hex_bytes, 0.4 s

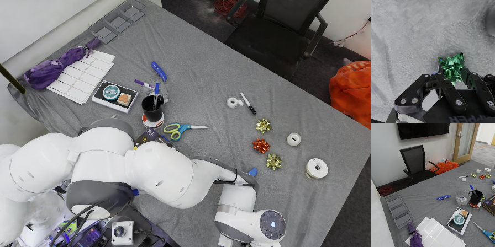R 217 1021 63, 0 100 0, 32 0 95, 37. Camera 1052, 0 89 45, 100 0 0

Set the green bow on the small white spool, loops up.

87E8A64077F77FB7F9FFF
